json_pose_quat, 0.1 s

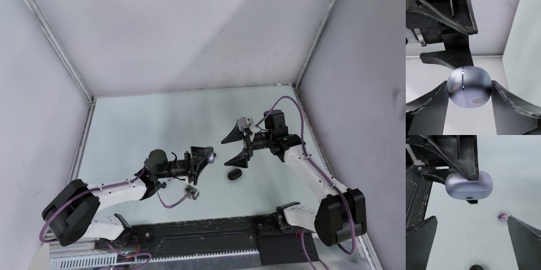R 218 -95 238, -1 99 -16, 100 1 -2, 85. L 209 -38 232, 5 -100 -2, -1 2 -100, 49. Camera -186 2 956, 56 -3 -83, -7 -100 -2
{"right": {"position": [0.218, -0.095, 0.238], "rotation": [0.466, -0.540, -0.535, -0.452], "gripper": 0.085}, "left": {"position": [0.209, -0.038, 0.232], "rotation": [0.013, -0.023, 0.713, -0.701], "gripper": 0.049}}

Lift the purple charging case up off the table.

{"left": {"position": [0.210, -0.039, 0.231], "rotation": [0.013, -0.025, 0.714, -0.699], "gripper": 0.004}}
